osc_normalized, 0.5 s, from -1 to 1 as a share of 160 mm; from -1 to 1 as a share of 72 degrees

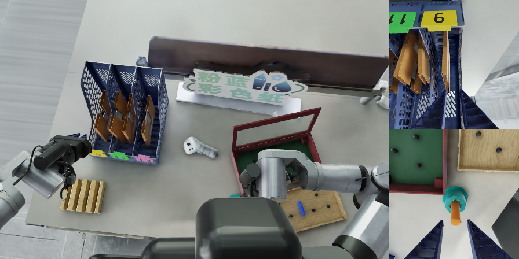R 230 -120 140, 0 1 -100, -96 -28 0, 35. L 418 406 211, 56 -8 -82, 14 99 -1, 21. Camera 71 49 1255, 33 0 -94, -2 -100 0

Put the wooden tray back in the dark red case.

[-0.002, -0.454, -0.119, -0.010, 0.017, -0.535, 0.30, -0.346, 0.265, 0.194, 0.000, 0.000, -0.003, 0.57]
